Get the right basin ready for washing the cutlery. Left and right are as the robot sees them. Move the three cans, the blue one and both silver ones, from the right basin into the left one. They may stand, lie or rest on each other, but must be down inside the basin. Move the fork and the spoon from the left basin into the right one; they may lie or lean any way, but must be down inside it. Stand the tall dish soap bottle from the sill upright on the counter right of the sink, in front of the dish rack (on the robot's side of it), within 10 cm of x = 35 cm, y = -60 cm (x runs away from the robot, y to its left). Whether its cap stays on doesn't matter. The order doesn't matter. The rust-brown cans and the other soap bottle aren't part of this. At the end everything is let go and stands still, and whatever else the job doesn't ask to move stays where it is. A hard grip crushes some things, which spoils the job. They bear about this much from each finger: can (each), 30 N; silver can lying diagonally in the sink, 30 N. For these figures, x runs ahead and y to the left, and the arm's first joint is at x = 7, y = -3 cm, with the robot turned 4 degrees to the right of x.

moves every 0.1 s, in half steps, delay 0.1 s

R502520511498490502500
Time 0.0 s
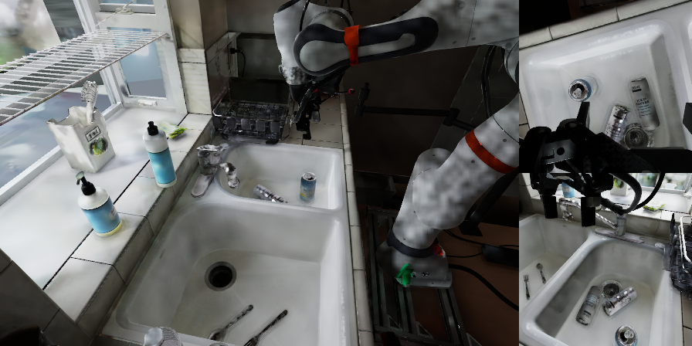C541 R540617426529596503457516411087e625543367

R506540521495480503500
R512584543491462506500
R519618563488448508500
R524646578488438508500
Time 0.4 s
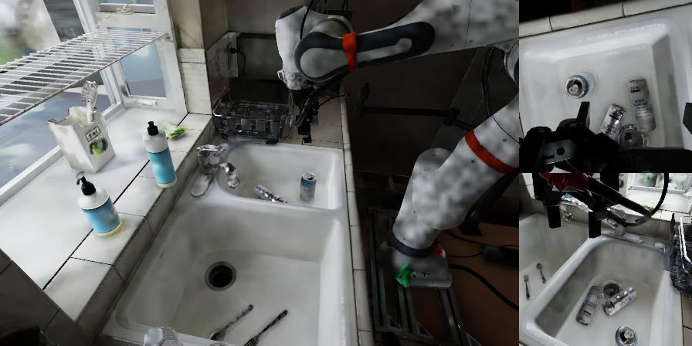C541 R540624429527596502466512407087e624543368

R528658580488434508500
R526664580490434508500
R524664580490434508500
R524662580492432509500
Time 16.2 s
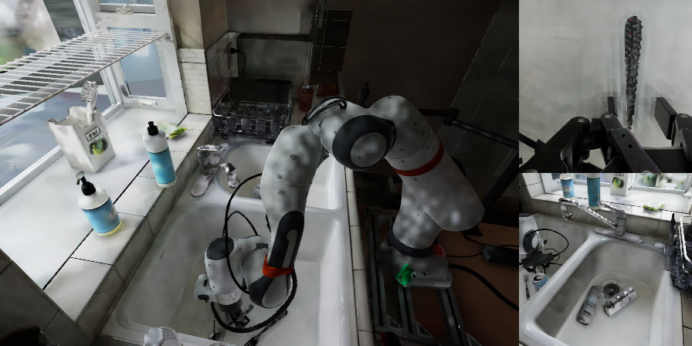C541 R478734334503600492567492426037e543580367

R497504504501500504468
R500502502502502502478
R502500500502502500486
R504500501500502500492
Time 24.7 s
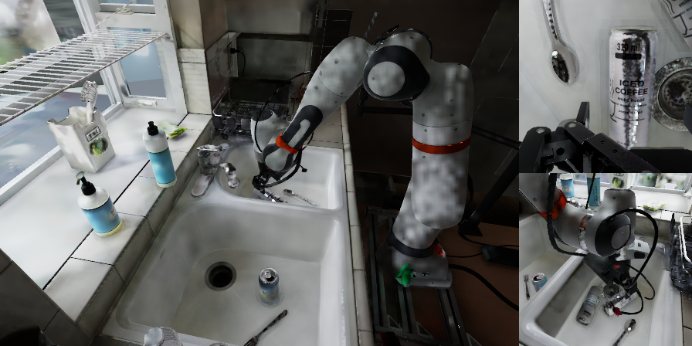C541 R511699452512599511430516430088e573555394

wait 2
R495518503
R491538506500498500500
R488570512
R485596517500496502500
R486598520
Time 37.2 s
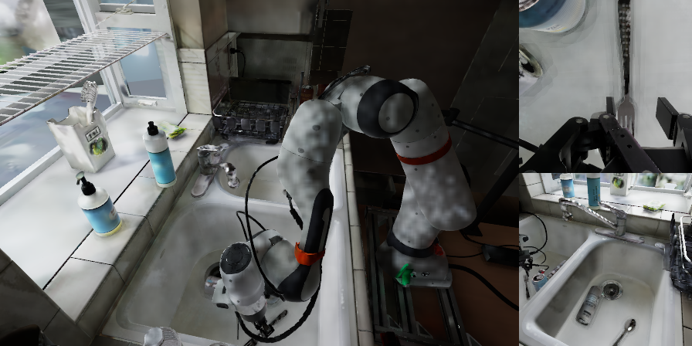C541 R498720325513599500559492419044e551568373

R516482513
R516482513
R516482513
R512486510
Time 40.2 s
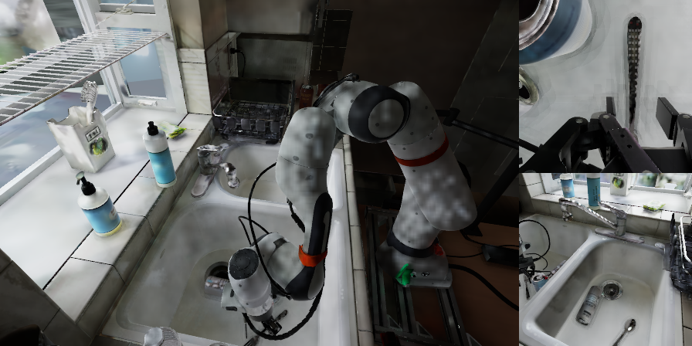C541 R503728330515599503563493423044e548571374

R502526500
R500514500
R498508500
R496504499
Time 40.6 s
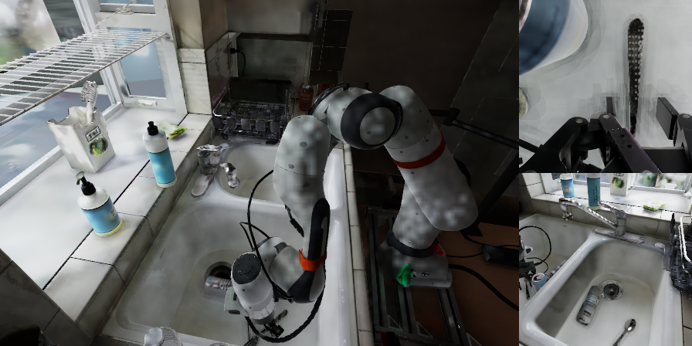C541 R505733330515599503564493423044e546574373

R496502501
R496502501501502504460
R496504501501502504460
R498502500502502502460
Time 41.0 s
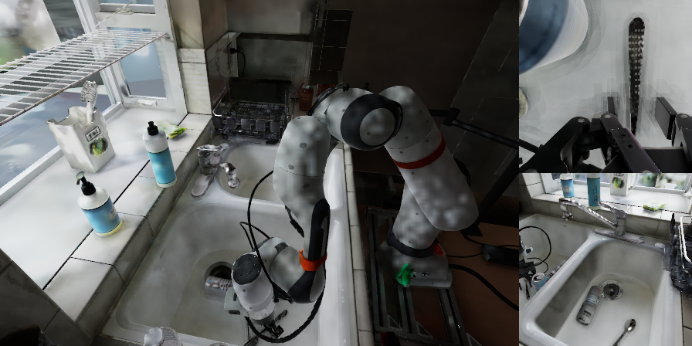C541 R504733330515599503563493423037e546574373

R500502500500500502468
R500500500500500500477
R500498502500500500486
R502498502500500500493
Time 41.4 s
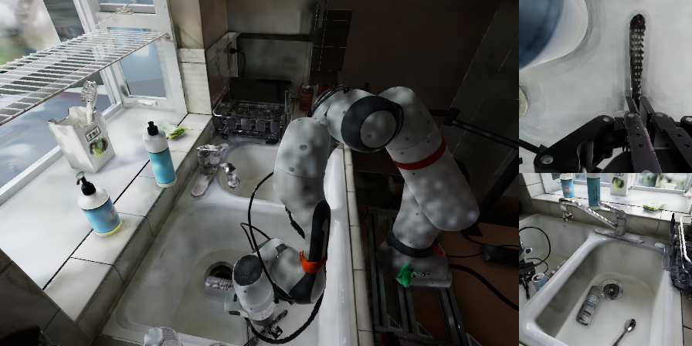C541 R504733329514599503563494423008e546574372

R502498502500500500493
R502498502500500500493
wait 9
R502478502
R502456502
R508410510500506500493
R515370515500510498493
R534338537500518498493
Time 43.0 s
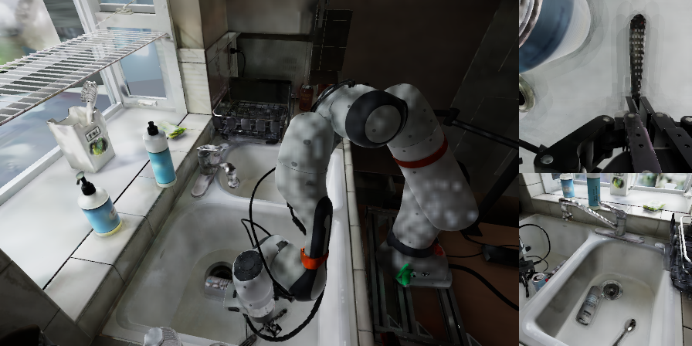C541 R503728330513599502561494421008e550570373

R550322558503524496493
R563320575505528497493
R572322583505530497493
R575328589506532499493
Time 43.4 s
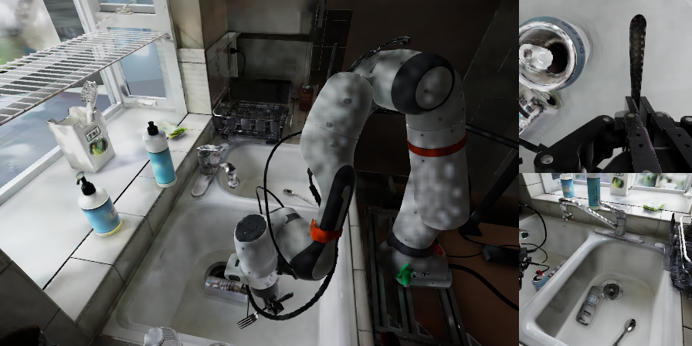C541 R506705336513599498549492413008e568555374

R574334595506530499493
R572342605508528500493
R569350611506528501493
R563364620504526501493
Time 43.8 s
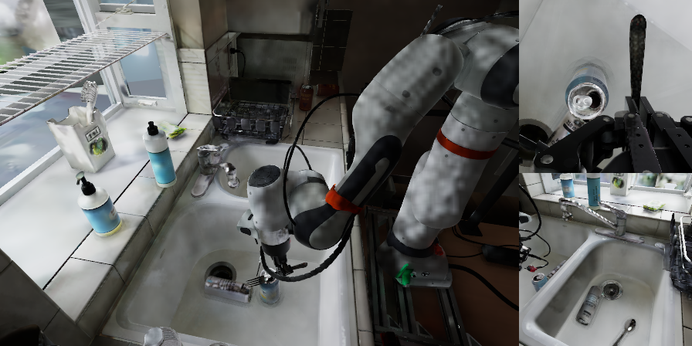C541 R514682350514599498532493405008e597544364

R560376625500524500493
R555394632498520500493
R550410635494518499493
R545430641494516499493
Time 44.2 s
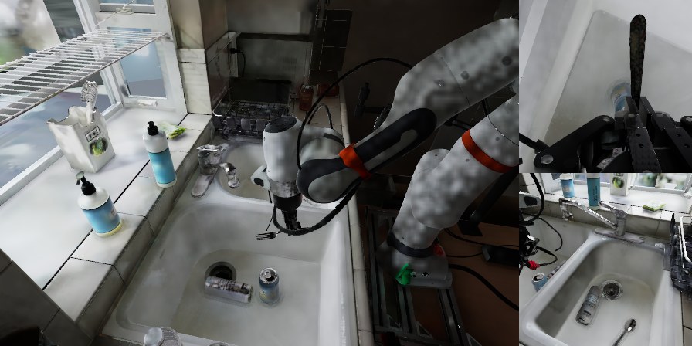C541 R522665372513599499517496402008e617543356

R540444648494512497493
R536466653497510495493
R534480657497508495493
R528508654495508493493
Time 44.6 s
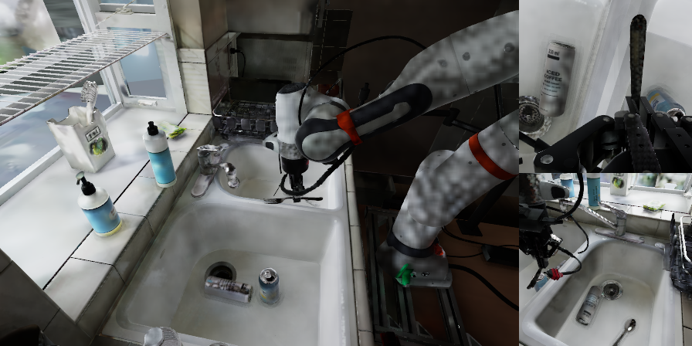C541 R528657397511599497507496400008e621544355

R520532652495508493493
R510570642495508495493
R501602635493508495493
R497632613493506495493
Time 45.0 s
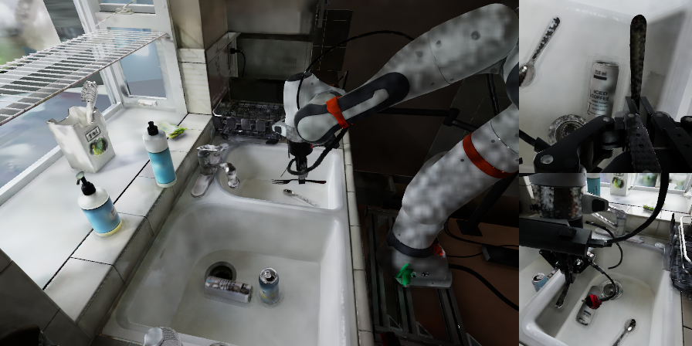C541 R535662420511599497499497400008e615543361

R492650598493506495493
R489664581493504495493
R486672573493504497493
R486674565494506497493
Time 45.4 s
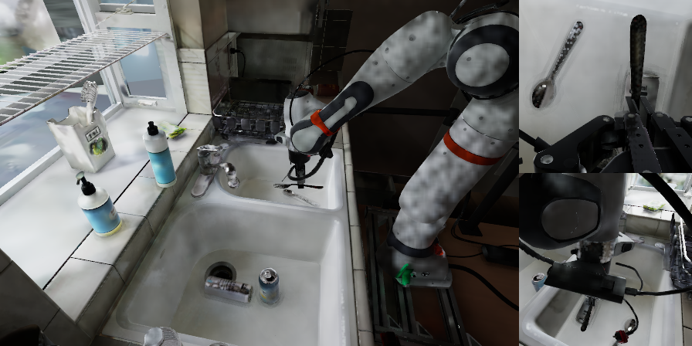C541 R537682434512599495493496400008e601543377

R487676561494506497493
R486658544494504497493
R484640530496504497493
R482606519
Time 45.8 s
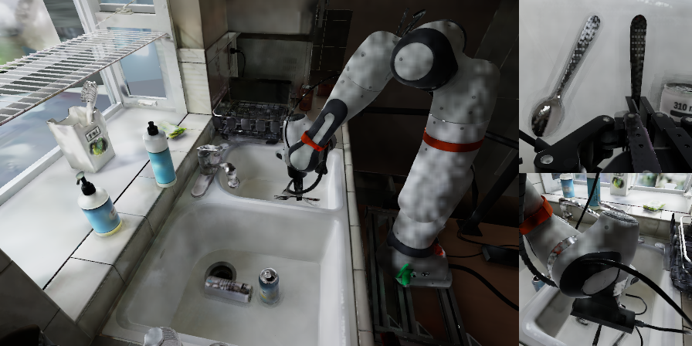C541 R539705440512599494490495401008e587549395

R481580513
R480548510
R480528508
R482516509498498498522
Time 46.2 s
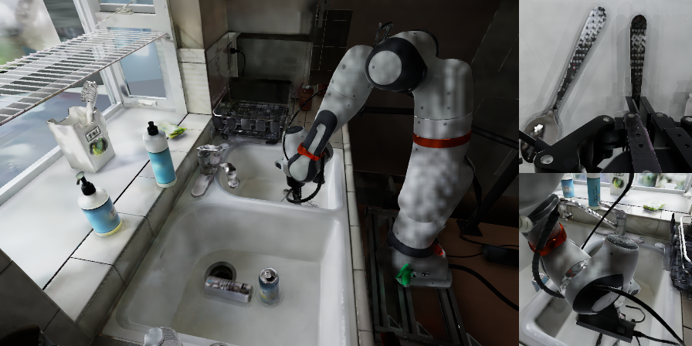C541 R539716441513599493489494401008e580555404

R482512507498498498521
R485512505498498498521
R487514504498498498512
R489512502
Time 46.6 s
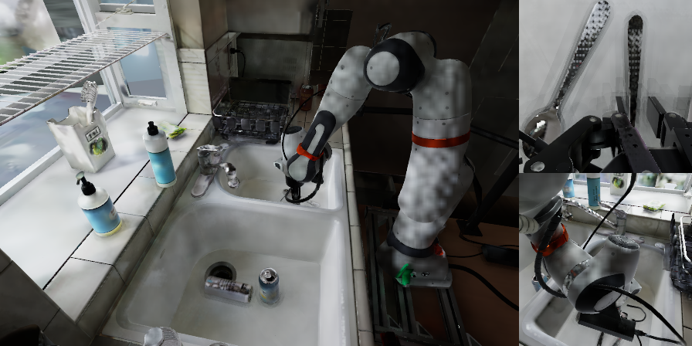C541 R538716442512599493489494401028e579556405

R494510501
R498506500
hold
R502498498
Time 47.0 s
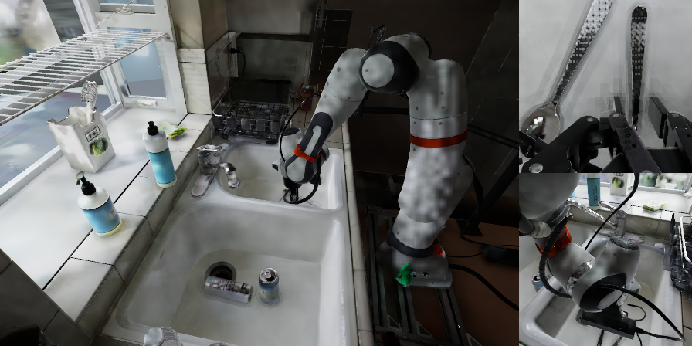C541 R536718443513599493490494401030e578557406

R502496498
R502494498
R502496498
R502496498
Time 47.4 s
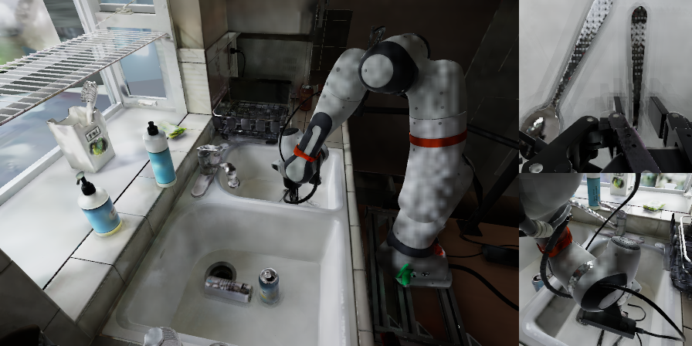C541 R536718443514599492490494401030e578557406

R502496498
R502496498
R502496498
R502496498
R502496498
R502496498
R502496498
R502496498
R502496498
R502498498
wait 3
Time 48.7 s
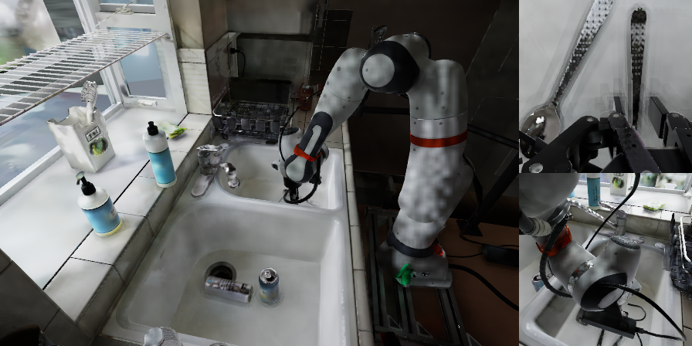C541 R537718443514599492490494401030e578557406

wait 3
R496482501
R493462503
R484432499495502503500
R473406493491502506500
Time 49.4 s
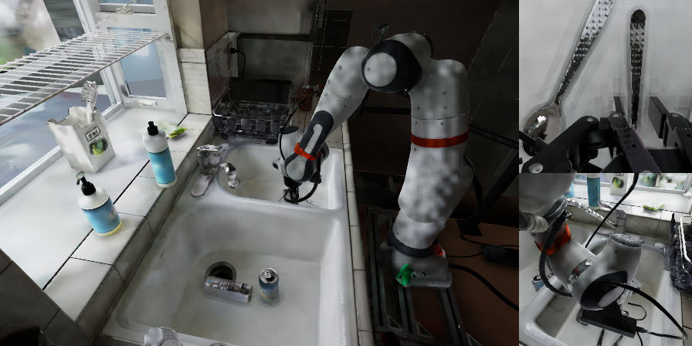C541 R537716443514599493490494401030e579556404

R453408471477504514500
R435418453466506520500
R428444440456508526540
R425466435452508530540
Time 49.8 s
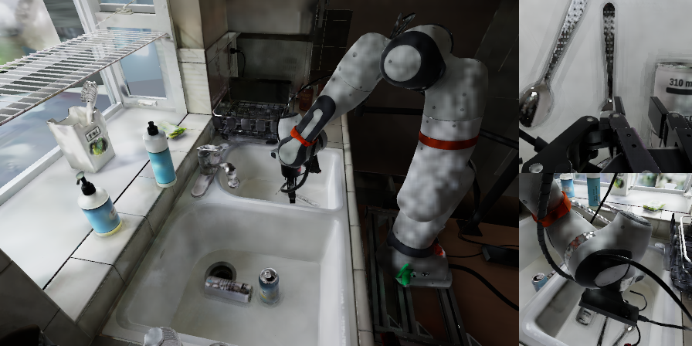C541 R531703438509598482486484402031e585551398

R439484448458506527540
R452494465465504522540
R464502483477502516539
R469506494484500511530
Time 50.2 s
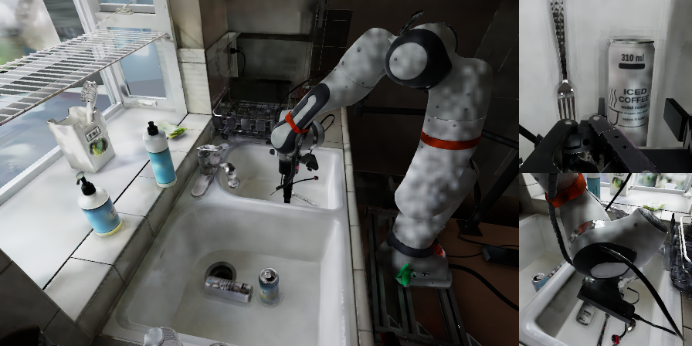C541 R525698430498594465485465408062e586550398

R471510501490500510522
R471510501492500509513
R473510503492500509505
R475510503492500509500
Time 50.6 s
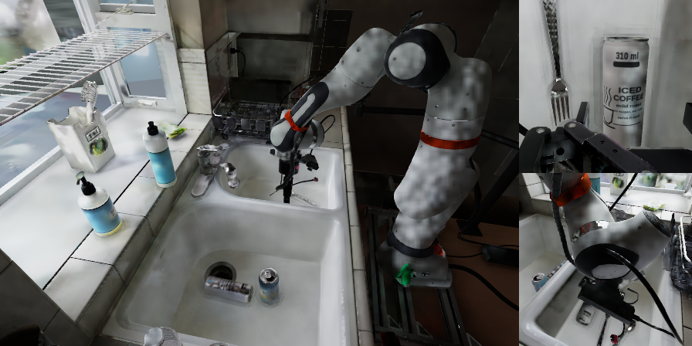C541 R525698429497593462486462409088e586550399

R479510504493500507500
R487508504495500503500
R491504502
R496500499
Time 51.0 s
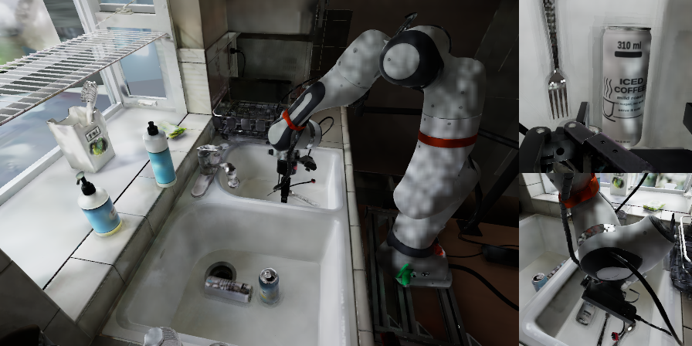C541 R522699429494591460487459410088e585552401

hold
R502496498
R504496499
R504496499
R504496499
R504496499
R504496499
R504496499
R504496499
R504496499
R504498499
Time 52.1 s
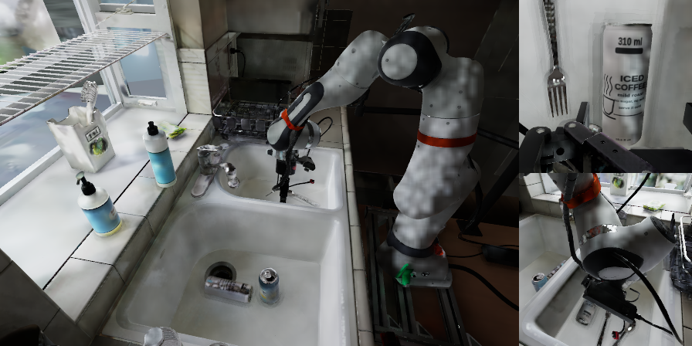C541 R521700429494591459487459410088e585552402

R504498499
R504500499
R504500499
hold
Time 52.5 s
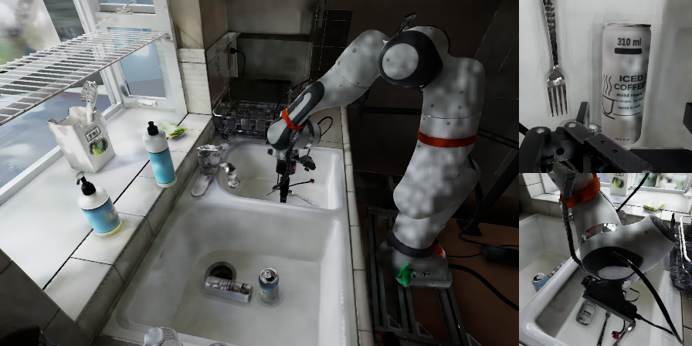C541 R521699429494591459487459410088e585552402

hold
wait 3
R496520497
R491538492
R487570481
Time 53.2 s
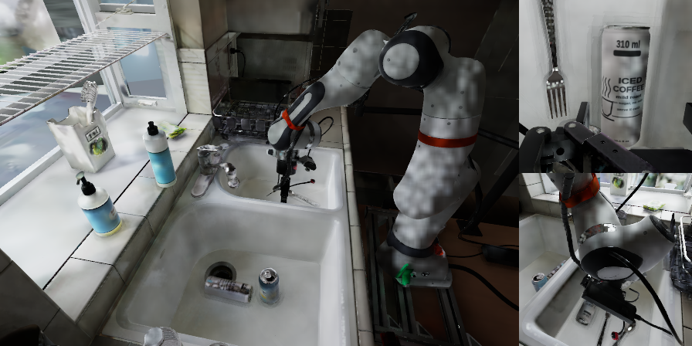C541 R522699429494591459487459410088e585552402

R480598474502502500500
R479604472
R479598472
R484576479
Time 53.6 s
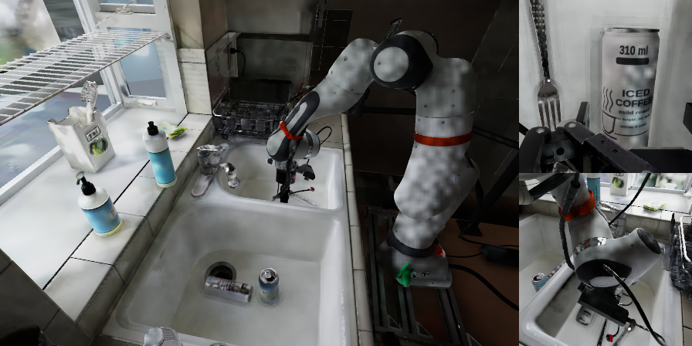C541 R522709425495591460486459410088e581555405

R489558482
R490538490
R489526496
R486520499
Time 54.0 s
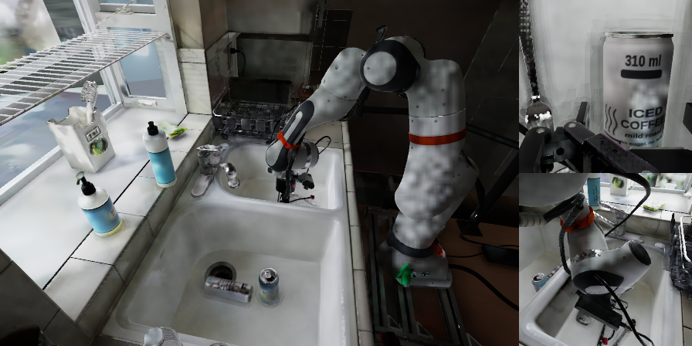C541 R522716422496591459485459410088e578559409

R486518499
R486518499501500506469
R486518499501500506469
R488518498501498504471
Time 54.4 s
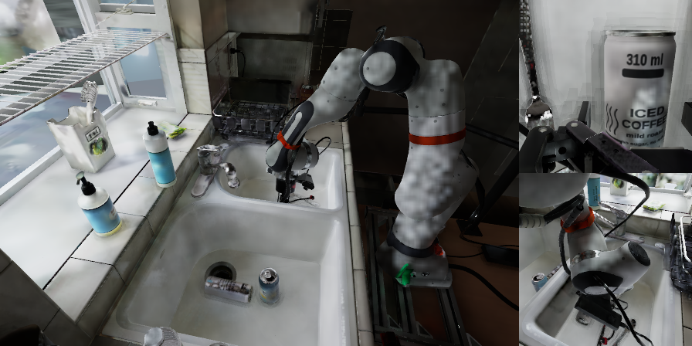C541 R522716422495591460485459410081e578559409

R494514499500498502481
R496508501500500502490
R495502503
R498484512
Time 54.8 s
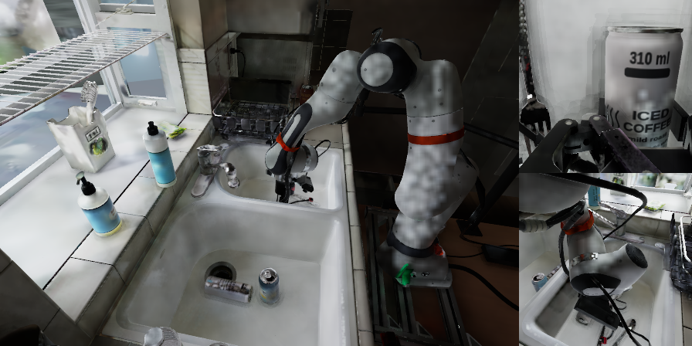C541 R521718421494591460486459410057e577560410

R501466518
R503424529
R508384532
R514360525
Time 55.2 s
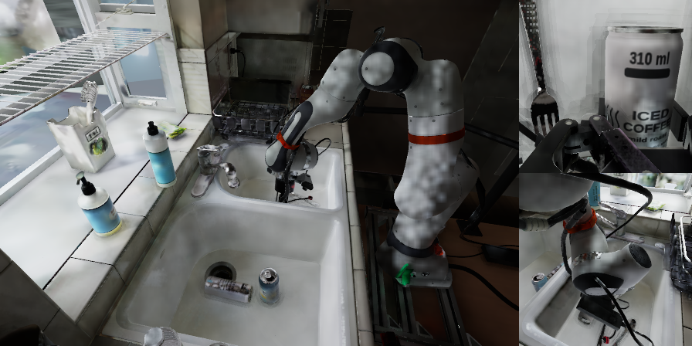C541 R520715424492591460486459410057e578559409

R519350516
R524374504
R529400495501498492500
R532436490500500492500
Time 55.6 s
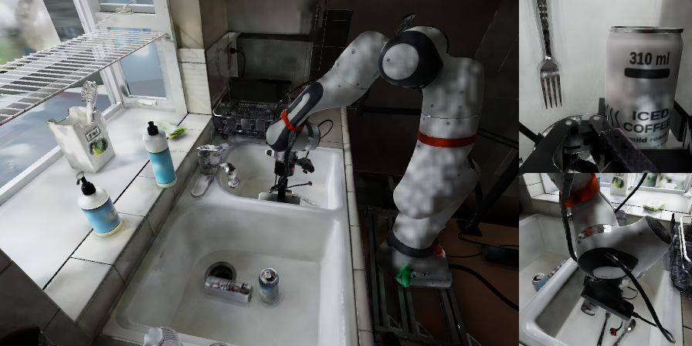C541 R518698428490591460488459410057e585552401

R535464488500500490500
R532478490500500490500
R530484491500502490500
R528484493500502490500
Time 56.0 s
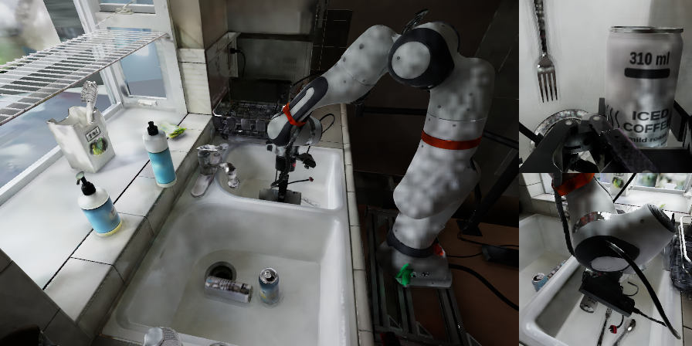C541 R519694428490591460488459410057e587549397

R527482495500502492500
R523482496500500492500
R515484497
R507490497
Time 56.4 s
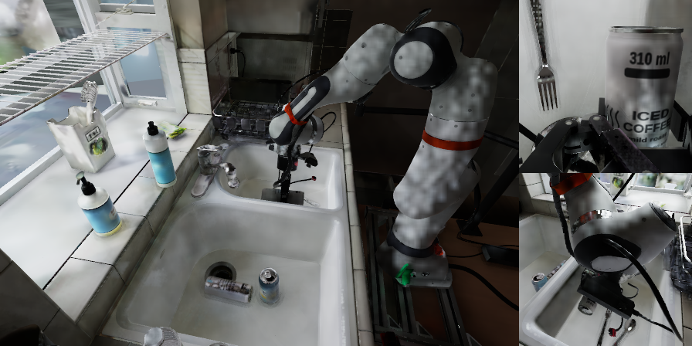C541 R522693427493591459486459410057e588549396

R501496496
R498502498
R498504500
R498506502
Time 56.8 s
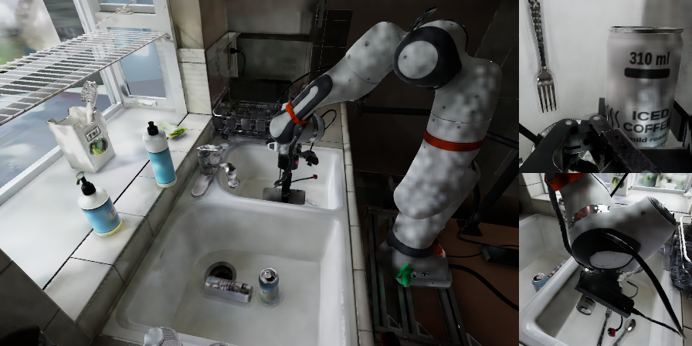C541 R523691427494591460486459410057e589548395

R498504502
R498504502
R498504502
R498504502
R498504502
R498504502
R498504502
R498504502
R498504502
R495502503
R495500503
R495500503
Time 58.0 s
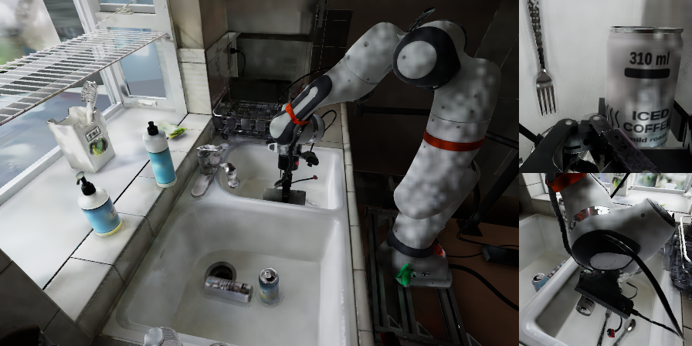C541 R523692426495591459486459410057e589548395

R495500503
R495478503
R498458502
R499412494
R505370485
R505336462504504499500
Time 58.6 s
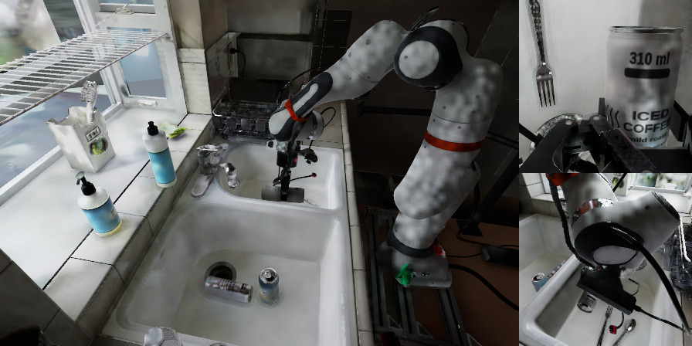C541 R521687427494591459487458410057e590547392

R507320442509506498500
R504336401513508494500
R502360370518510491500
R500408337520514490500
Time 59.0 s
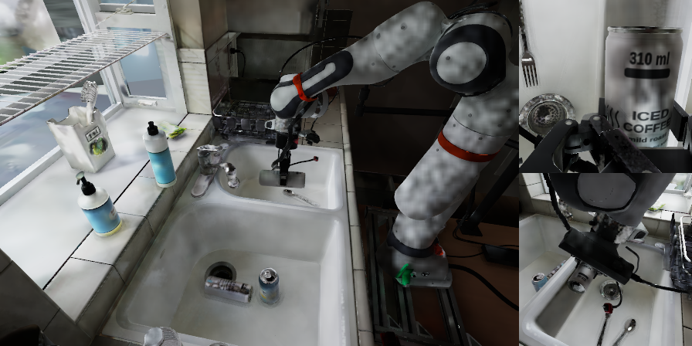C541 R519664421495592461485461409057e600543377

R501446319522516490500
R502486313524518490500
R504512318524520492500
R497536331525520495500
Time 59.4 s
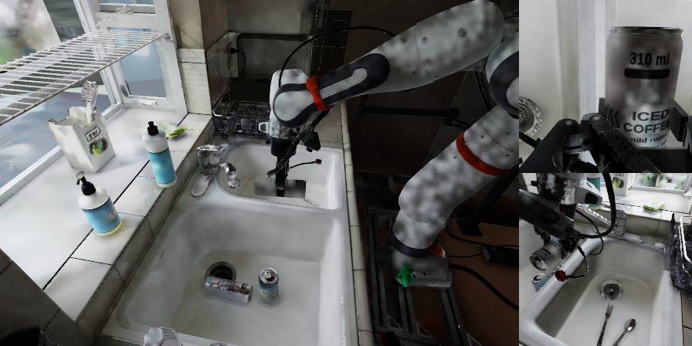C541 R515654394499596471479471406057e610543359

R493550340525522497500
R487566351523520496500
R480578358521520498500
R472596369519520497500
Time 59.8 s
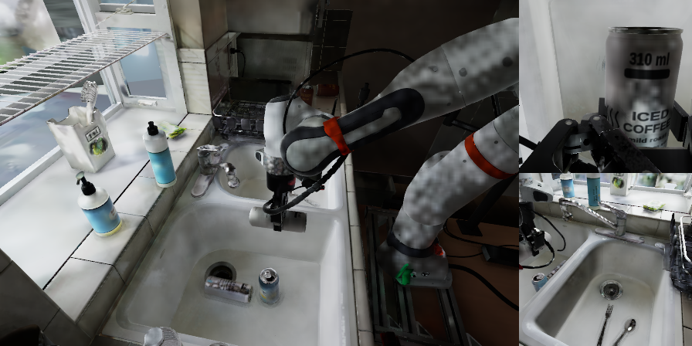C541 R512660368502599483472484405057e615544350

R465610373515518497500
R458628386511516496500
R456634406509514496500
R459602427499512496500
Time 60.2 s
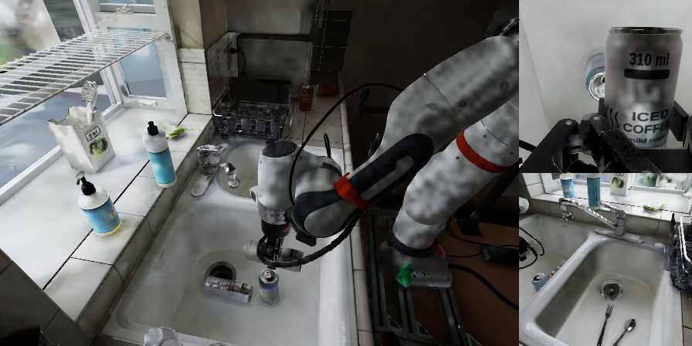C541 R508675350501600497467498406057e607544352

R455586435491510496500
R458574443486510497500
R451600434488510498500
R450632421489510496500
